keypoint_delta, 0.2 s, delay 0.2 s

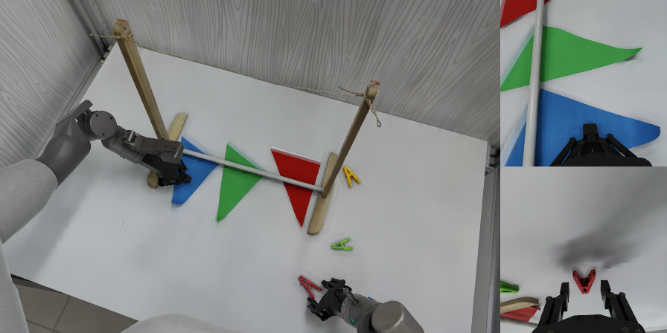R 151 864 74, -31 90 30, -70 0 -71, 41. L -157 885 348, 67 72 -19, -27 0 -96, 0. Camera 897, 0 92 40, 100 0 0

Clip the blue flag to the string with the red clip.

R500511501497500497504500503 L500500500500500500500500500
